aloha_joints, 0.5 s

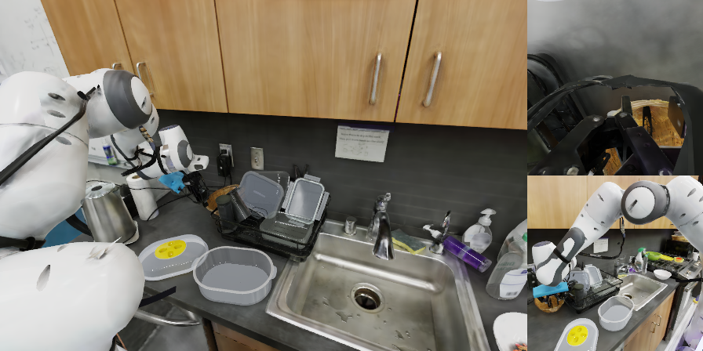R joints 34 49 -10 -91 -4 144 53, 657 276 108, 14 -12 -98, 40 91 -5, 41. Camera -57 -327 697, 81 36 -47, 38 -92 -6
[0.588, 0.852, -0.179, -1.593, -0.068, 2.512, 0.931, 0.46]

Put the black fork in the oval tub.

[0.606, 1.064, -0.264, -1.282, -0.164, 2.441, 0.915, 0.45]
